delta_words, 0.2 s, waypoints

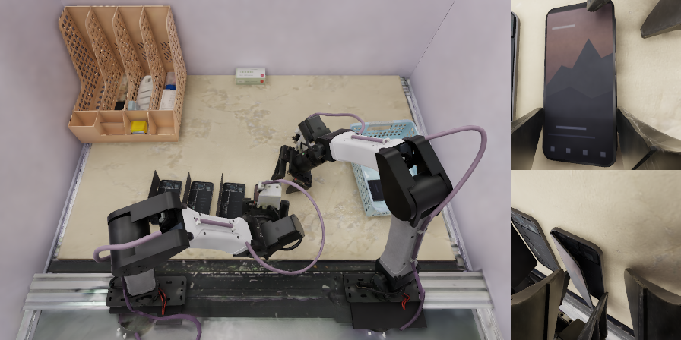R 81 829 406, -57 82 3, 81 56 -14, 61. L 31 840 314, 5 60 80, 100 0 -6, 70. Camera 859, 0 88 48, 100 -1 0

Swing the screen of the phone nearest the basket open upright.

R left 11 up 15 tipaway 4 ccw 3 tipleft 7 close 1 L left 15 down 22 near 16 tipnear 6 cw 2 tipleft 5 close 41
